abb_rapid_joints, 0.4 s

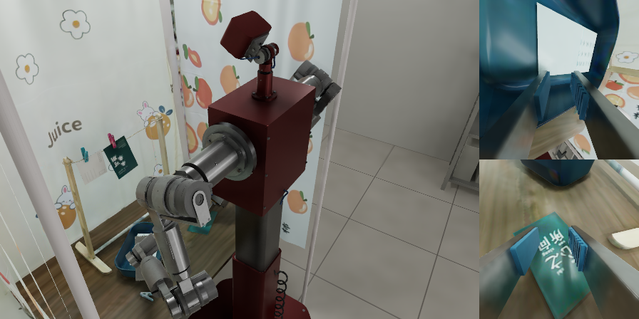R joints 118 -113 113 49 18 -69 84, 339 -98 48, 16 71 -68, 97 -23 0, 36. L joints -71 -85 114 -99 -22 42 -52, 347 200 62, 44 -51 -74, 48 -57 67, 25. Camera -437 756 1142, 46 -68 -58, -83 -56 0
T_ROB_R: MoveAbsJ [117.8,-112.8,113.3,49.1,18.5,-69.4,84.0], vmax, fine, tool0;
T_ROB_R: g_MoveTo 35.8;
T_ROB_L: MoveAbsJ [-70.7,-84.6,113.7,-98.6,-21.6,42.1,-52.3], vmax, fine, tool0;
T_ROB_L: g_MoveTo 25.3;

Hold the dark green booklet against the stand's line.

T_ROB_R: g_MoveTo 35.6;
T_ROB_L: MoveAbsJ [-66.6,-81.7,112.5,-110.1,-21.0,48.2,-55.1], vmax, fine, tool0;
T_ROB_L: g_MoveTo 37.3;
